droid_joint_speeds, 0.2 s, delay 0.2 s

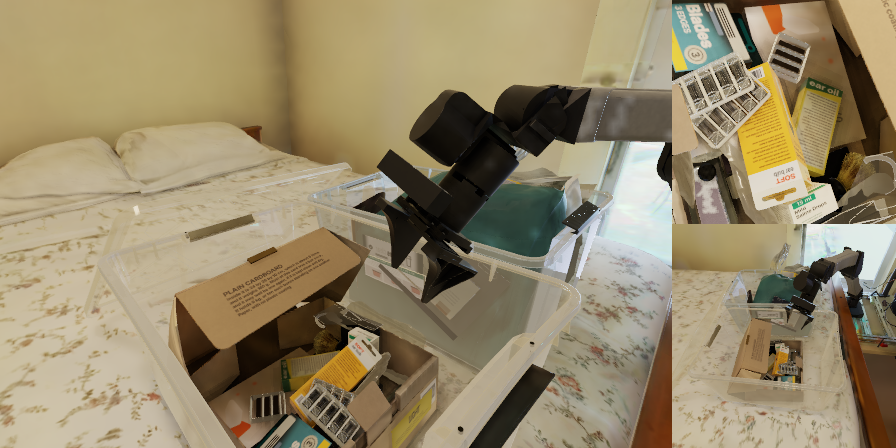R joints 51 128 131 -56 -3 -28, 351 411 171, 34 49 -80, 94 -25 24, 68. Camera 106 770 445, 68 -61 -41, -67 -74 -1

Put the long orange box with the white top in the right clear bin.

[-0.01, -0.02, -0.01, 0.02, 0.00, 0.00, 0.07]
